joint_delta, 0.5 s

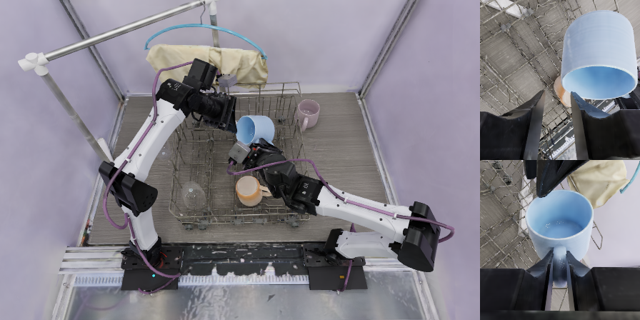R joints 59 66 48 6 36 -44, 282 -60 285, 91 38 -17, 37 -52 77, 16. L joints -31 108 122 -68 19 -10, 343 32 287, 31 -56 -77, -50 -78 37, 36. Camera -161 -8 953, 50 1 -87, -1 -100 -2

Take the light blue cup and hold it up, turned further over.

R500500500500500500484 L493521479556513502499
